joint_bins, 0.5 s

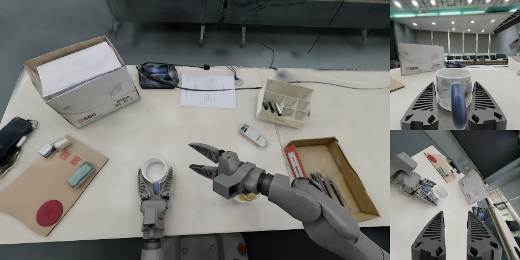R joints -37 -48 -37 -119 -14 -13 36, 530 32 180, 49 70 -52, 73 0 68, 74. L joints 71 2 9 -70 2 -37 11, 516 183 40, 100 0 -7, 0 -100 -1, 118. Camera 365 63 760, 42 -7 -91, -6 -100 5

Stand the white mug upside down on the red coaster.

128 128 128 128 128 128 128 159 128 128 128 127 128 129 128 165
